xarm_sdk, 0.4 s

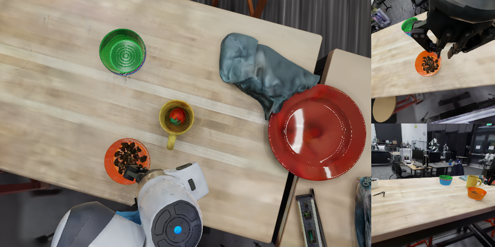R 365 -54 100, 9 22 -97, -35 -91 -24, 31. Camera 455 -133 823, 5 0 -100, 5 -100 0
arm.set_servo_cartesian([365.2, -53.7, 99.6, -166.2, -0.1, -21.1])
arm.set_gripper_position(297)

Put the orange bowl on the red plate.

arm.set_servo_cartesian([370.1, -44.7, 58.6, -166.2, 0.1, -21.1])
arm.set_gripper_position(303)
